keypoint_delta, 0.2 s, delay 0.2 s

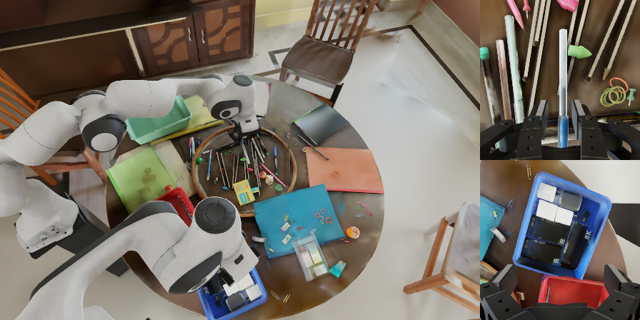R -42 805 180, 0 100 0, -73 0 -69, 85. L 20 1049 721, 3 100 -8, -96 0 -28, 25. Camera 1122, 0 86 51, 100 0 0

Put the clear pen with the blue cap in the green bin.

L502516500490499497499502499
